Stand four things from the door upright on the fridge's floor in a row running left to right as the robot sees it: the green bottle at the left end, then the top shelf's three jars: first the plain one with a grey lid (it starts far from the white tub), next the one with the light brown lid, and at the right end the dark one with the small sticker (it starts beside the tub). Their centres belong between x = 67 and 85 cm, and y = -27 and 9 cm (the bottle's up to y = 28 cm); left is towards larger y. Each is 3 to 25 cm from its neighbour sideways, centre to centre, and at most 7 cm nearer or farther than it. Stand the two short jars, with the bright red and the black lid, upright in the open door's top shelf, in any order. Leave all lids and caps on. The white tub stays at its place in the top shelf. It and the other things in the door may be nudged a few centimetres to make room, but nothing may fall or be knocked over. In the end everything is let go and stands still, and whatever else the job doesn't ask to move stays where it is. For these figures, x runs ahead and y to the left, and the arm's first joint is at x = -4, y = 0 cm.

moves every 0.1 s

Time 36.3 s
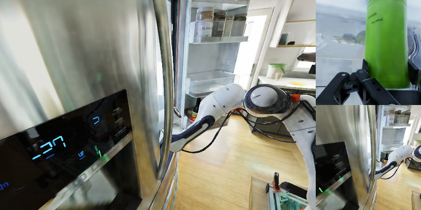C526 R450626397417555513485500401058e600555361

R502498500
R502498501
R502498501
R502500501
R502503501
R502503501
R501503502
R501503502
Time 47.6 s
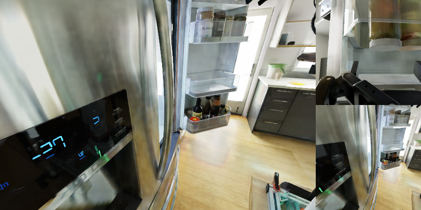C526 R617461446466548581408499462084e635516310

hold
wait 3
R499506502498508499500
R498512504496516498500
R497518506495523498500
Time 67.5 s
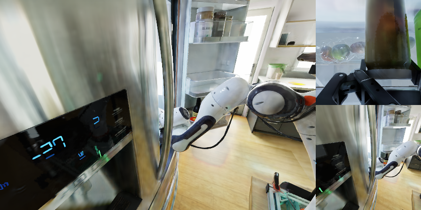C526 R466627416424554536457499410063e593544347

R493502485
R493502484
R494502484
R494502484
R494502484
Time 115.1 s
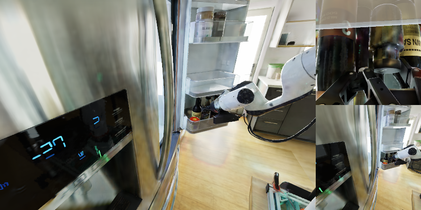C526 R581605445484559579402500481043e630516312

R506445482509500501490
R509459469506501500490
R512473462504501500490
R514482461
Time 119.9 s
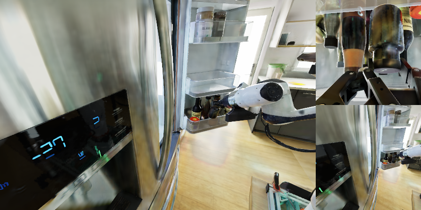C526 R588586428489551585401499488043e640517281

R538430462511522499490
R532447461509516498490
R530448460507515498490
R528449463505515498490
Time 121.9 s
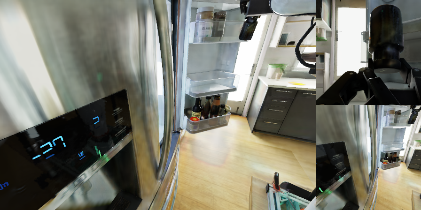C526 R604474415530542586406498533043e638518278

R504430529493485500490
R509433533494480499490
R516447535496476499490
R521459535499473498490
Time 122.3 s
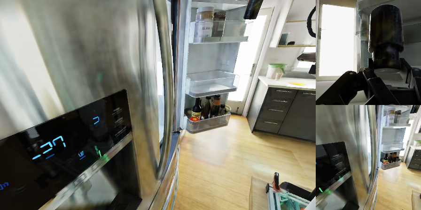C526 R609455423514545588401499517043e635515292

R521474536502472498490
R520483536506471498490
R507493541505477499490
R495499545504484499490
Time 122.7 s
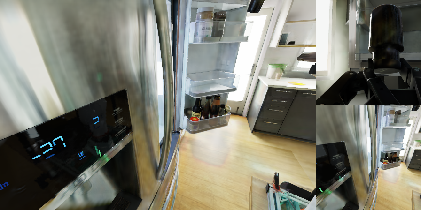C526 R617449433493540591400499493043e638515299

R483502546502489499490
R475501550501493499490
R474500552501495499490
R478498548501497498490
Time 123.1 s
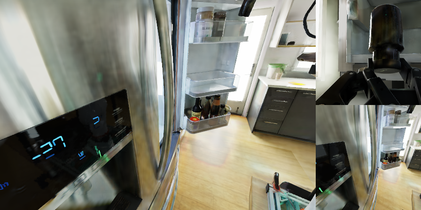C526 R613450446488540591401498487043e634516309

R481509542498497497490
R484521535494498497490
R490535521489498496490
R496543511486498496490
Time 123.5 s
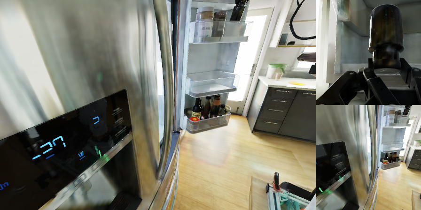C526 R608457456489545588401500488043e628518320

R499535503488497497490
R501534499489497498490
R501532497489497499490
R500533498489497499490
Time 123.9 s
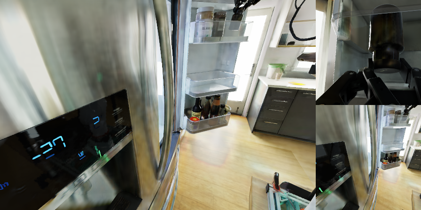C526 R609465456491554583401501488043e627518321

R500532499490496499490
R499529500491496499490
R499526500492496499490
R499523499493496500490
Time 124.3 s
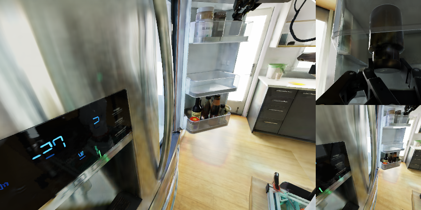C526 R609471456492560579401501489043e627518321

R499518499495496500490
R499517499495496500490
R499517499495496500490
R499518498494496500490
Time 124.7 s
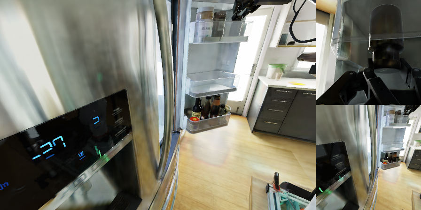C526 R609474456492562578401501489043e627518322

R499519498494496500490
R498516499495496500490
R498513499496496500490
R498511499497496500490
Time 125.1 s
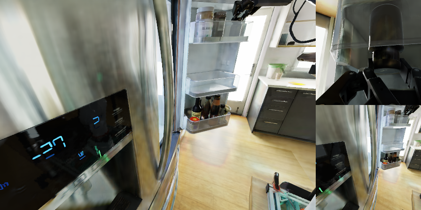C526 R609476456492564576401501489043e627518322

R498510499497496501490
R498509499497496501490
R498509499497496501490
R499508499498497500490
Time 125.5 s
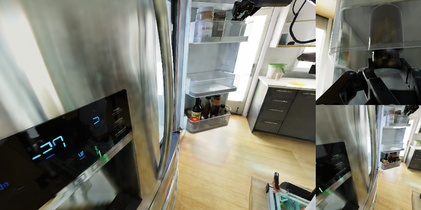C526 R609477456490565575401500487043e627518322

R500505499
R500503499
hold
R500499498
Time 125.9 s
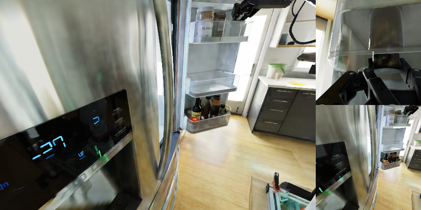C526 R609479456490566574401501486043e627518322

R500498498
R500498498
R500498498
R500499498
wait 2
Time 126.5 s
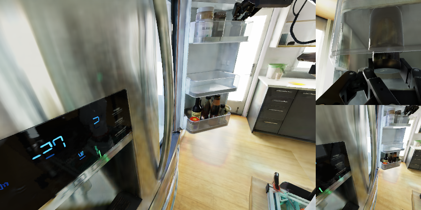C526 R609478456490566575401501486043e627518321

hold
R498500500
R498500500
R498500500
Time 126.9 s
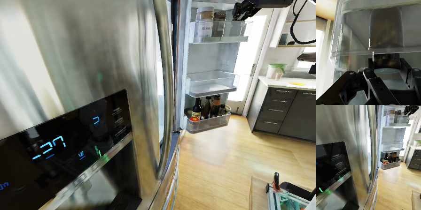C526 R609479456490566574401500486043e628518321

hold
hold
hold
hold
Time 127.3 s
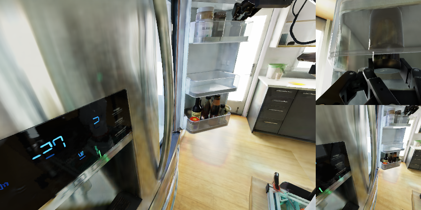C526 R608479456489566574401500485043e628518321

hold
hold
R500499500500500500514
R500499500500500500513
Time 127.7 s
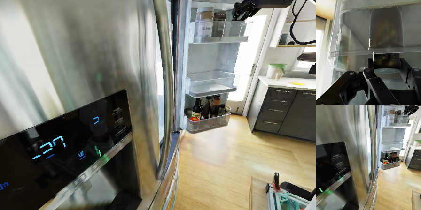C526 R608478456489566575401500485044e628518321

R500499500500500500513
R500500500500500500510
hold
R500503501
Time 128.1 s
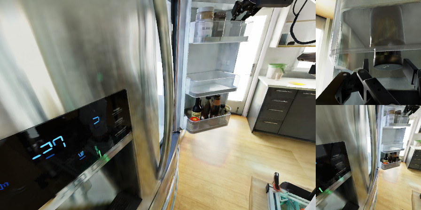C526 R609478456489565575401500485056e628518321

R500503501
R500503501
R500503501
R500503501
R500503501
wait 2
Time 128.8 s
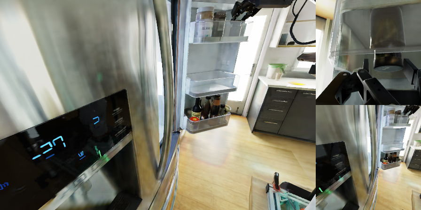C526 R609478456489566575401500485056e628518320

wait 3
R501489491503500500500
R502478481506500501500
R500466472509497501500
R498459465510494501500
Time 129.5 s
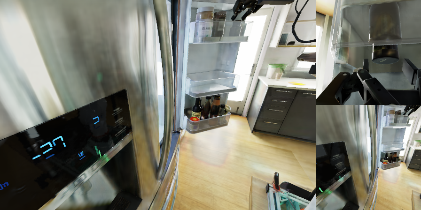C526 R608473452487562577401500484056e629517319

R485460472510487502528
R473462483511483502528
R466471491510479503528
R466476495509477503516
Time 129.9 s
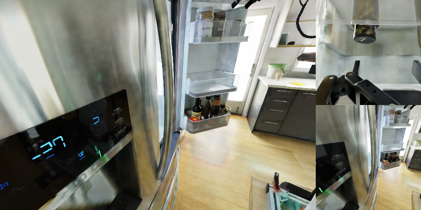C526 R601463445472555578406500466082e631516315

R473484490507477503500
R479487485506477503500
R483494480504478502500
R487499476503479502500
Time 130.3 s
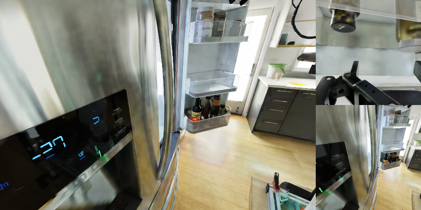C526 R594461442453551572416501445084e632516315

R491503476501482501500
R490505479500485502500
R490506484500488502500
R489506489500490502500
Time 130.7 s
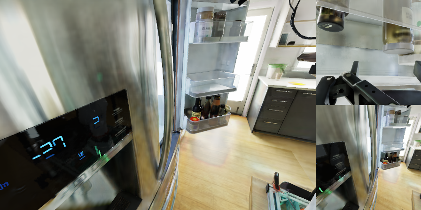C526 R591461438444550566425502434084e633516313

R489506491499492502500
R490506492499492502500
R491505492499493502500
R492504493500493502500
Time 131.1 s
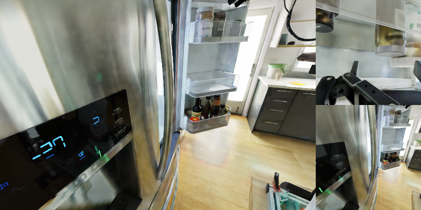C526 R588463437439550562429501429084e633516313

R494503495500495502500
R497502495500496502500
R499501495500497502500
R500500495
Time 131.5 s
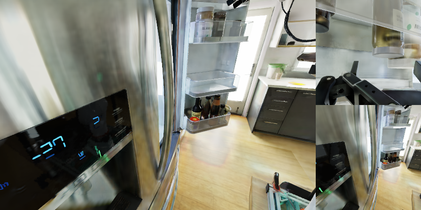C526 R586464437438550560431502428084e633516313

R501500495
R501500495
R501500495
R501500496
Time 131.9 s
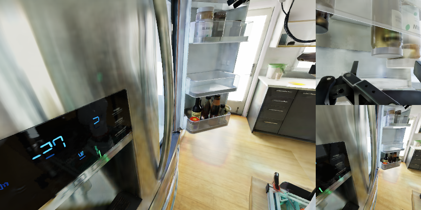C526 R586464436436549559432501427084e634516313

R500499497
hold
hold
R499499502
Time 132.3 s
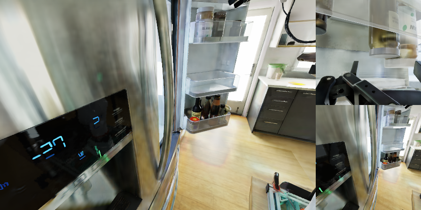C526 R587464435435549559433500426084e635516312

R499499503
R500499503
R500499503
R500499503
R500499503
R500499503
R500500502
R500500502
R500500502
R499500502
R499500502
R500500502
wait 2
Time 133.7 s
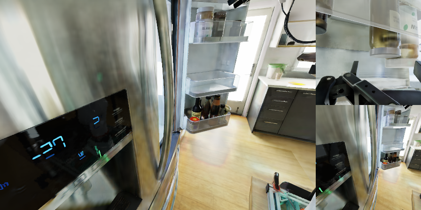C526 R586464436436549559432500426084e634516312

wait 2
R495510505498501498500
R490520509496501496500
R489521510496501496500
R487523511496501496500
R487521509497501496500
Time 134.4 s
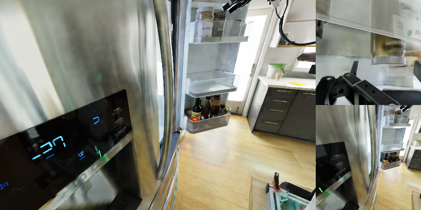C526 R583469439437552557433499426084e633516314

R489519507497501496500
R492515505498501497500
R494513504499501497500
R495511504
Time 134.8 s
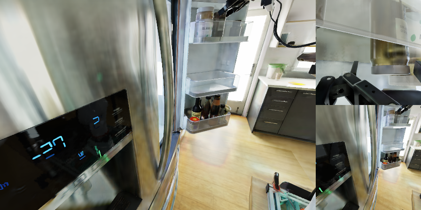C526 R580472442437553556433499426084e631517316

R495511503
R495511503
R494511503
R494511503
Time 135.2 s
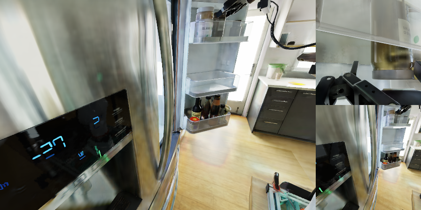C526 R578474444437553556433499426084e631517316

R496509502
R498508500
R499506498
R500505497
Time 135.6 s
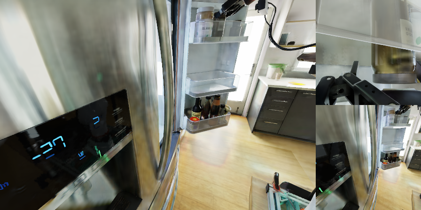C526 R577475445437553556433499426084e630517316

R500505497
R500505497
R501504497
R501503496
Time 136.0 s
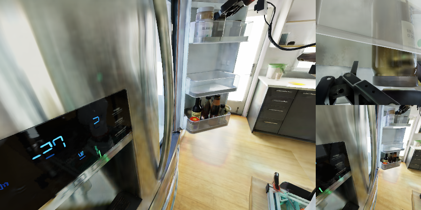C526 R577476445439555557432501426084e630517316

R502501495
R502500495
R502499495
R501500496
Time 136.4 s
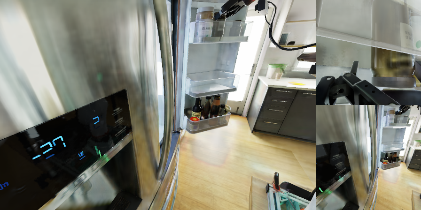C526 R577476444439555557432501426084e631517315

hold
hold
hold
R499500502
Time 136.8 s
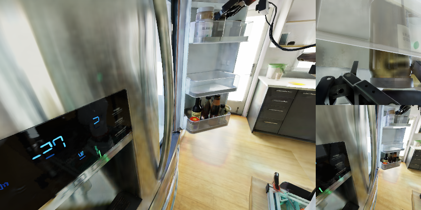C526 R577476443438555557433501426084e631516314

R500499502
R500499502
R500499502
R500499502
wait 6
R497499502500501500478
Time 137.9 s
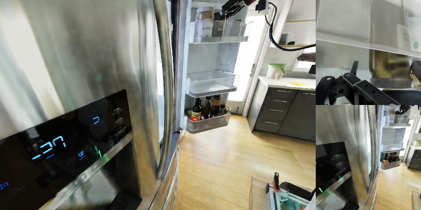C526 R577476443438555557432500426084e631516314

R494499502500501500478
R494499502500500500460
R495500502500500500460
R497500502500500499460
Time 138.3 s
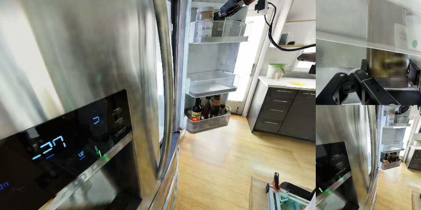C526 R576476443438555557432500426062e631516314

R498500503500500499460
R498500503500500499460
R498500503
R498500502
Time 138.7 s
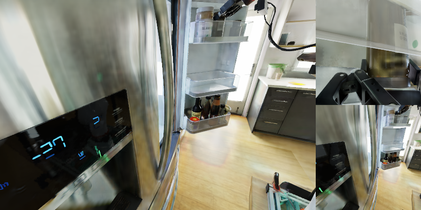C526 R576476443438555557432500426062e631516315

R499500502
hold
R504486505503500503490
R507473509506500507490
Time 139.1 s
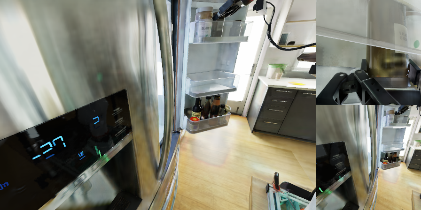C526 R576476445439555557432501427062e630517316

R511458506509500511490
R513446501512499514490
R514439495515499515490
R515437489516498515490
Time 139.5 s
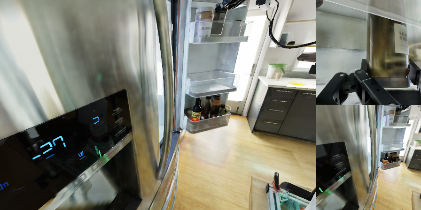C526 R579465446435544562431499428062e630517318

R513438485513498512490
R512438480509497509490
R514448469507497506490
R515460465505498504490
